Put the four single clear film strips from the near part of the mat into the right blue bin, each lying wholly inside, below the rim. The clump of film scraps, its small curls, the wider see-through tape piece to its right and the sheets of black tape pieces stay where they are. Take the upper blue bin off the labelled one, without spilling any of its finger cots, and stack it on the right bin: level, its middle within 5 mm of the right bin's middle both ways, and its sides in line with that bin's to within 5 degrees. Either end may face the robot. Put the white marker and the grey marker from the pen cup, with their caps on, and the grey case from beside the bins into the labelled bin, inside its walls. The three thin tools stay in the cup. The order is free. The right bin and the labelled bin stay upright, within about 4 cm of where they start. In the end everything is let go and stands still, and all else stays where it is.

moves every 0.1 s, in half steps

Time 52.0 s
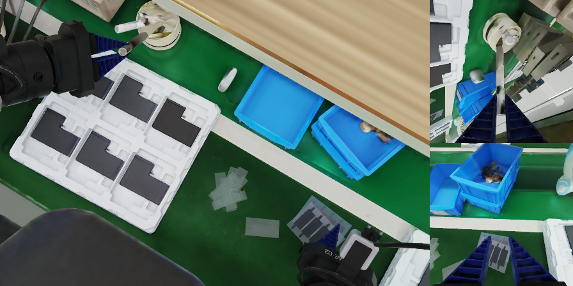C580 R556728252536564568588500453030e572649166 L464723332568561542501442582014e374687253

L549508484528528520490
L572508474533536521490
L573510473534538523490
L576508474535538525490
L576508474537538524490
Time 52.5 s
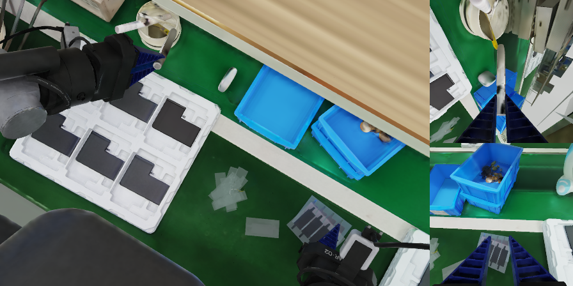C580 R556728252536564568588500453030e572649166 L480726327567563540538425554014e380690261

L578508473536540522490
L575510472535538525490
L575510475535538525490
L577510471535538525490
L576512474535538525490
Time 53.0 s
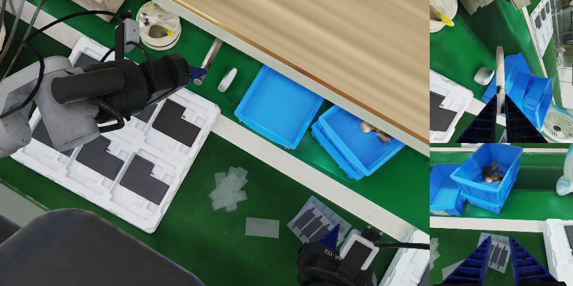C580 R556728252536564568588500453030e572649166 L498729321565565539567427510014e392693272

L577510471535540525490
L575510475535538525490
L575510472535538525490
L575512472535538525490
L575512475535538525490
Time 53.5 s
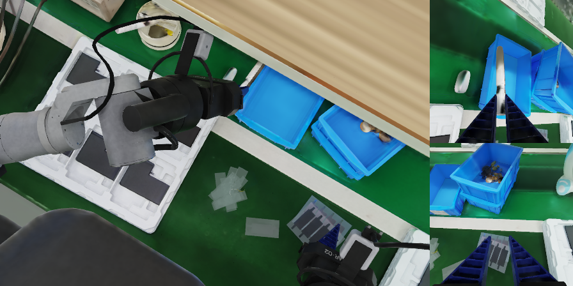C580 R556728252536564568588500453030e572649166 L516732315563568538577448464014e409693282

L576512474535538525490
L579512474536538526490
L587530483528530520490
L595546492520520513490
L560566501510510508490
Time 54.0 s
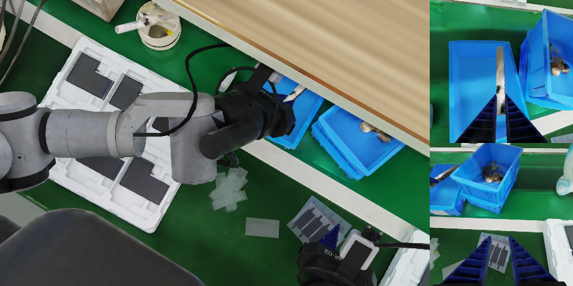C580 R556728252536564568588500453030e572649166 L535738311561568539571473435014e428690286

L525574502
L502574511e512498497
L501564502e512496500
L502534503501500502515
L499512503501500502515
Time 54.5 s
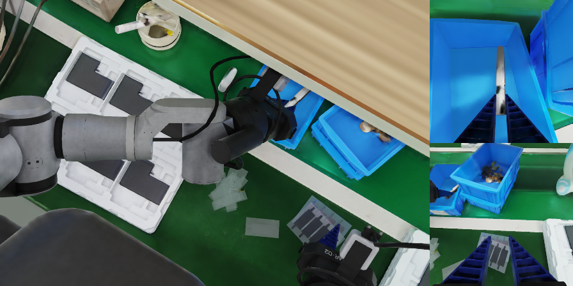C580 R556728252536564568588500453030e572649166 L538754313560570539571475434016e433690284

L505498497502500499512
L503500498
L504500495e503496508
L501500494e501494509
hold
